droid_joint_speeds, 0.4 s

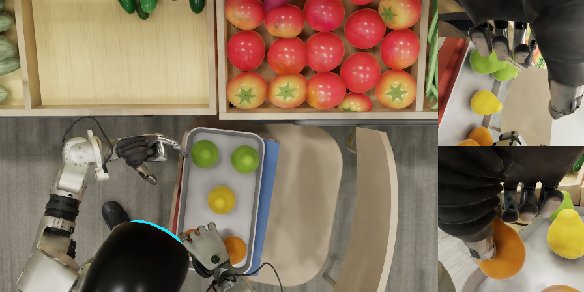R joints -1 -37 31 -15 -80 -21 -6, 33 -25 281, -30 28 -91, -61 -79 -4, 37, tips -8 -86 141, -9 -135 139, 5 -90 99, 16 -92 90, 31 -98 80. L joints -21 18 16 11 -1 -5 -65, 168 79 347, -38 -92 8, 77 -36 -53, 68, tips -24 65 139, -23 152 133, -3 95 93, 11 99 86, 25 101 78. Camera 359 -71 1457, -10 7 -99, 39 -92 -10

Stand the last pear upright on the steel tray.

[-0.08, 0.06, 0.04, 0.22, -0.06, -0.01, -0.13, 0.58, 0.000, 0.000, 0.000, 0.000, 0.000, 0.000, 0.000, 0.000, 0.000, 0.000, 0.000, 0.000, 0.000, 0.000, 0.000, 0.00, 0.00, 0.00, 0.00, 0.00, 0.00, 0.00, 0.10, 0.000, 0.000, 0.000, 0.000, 0.000, 0.000, 0.000, 0.000, 0.000, 0.000, 0.000, 0.000, 0.000, 0.000, 0.000]
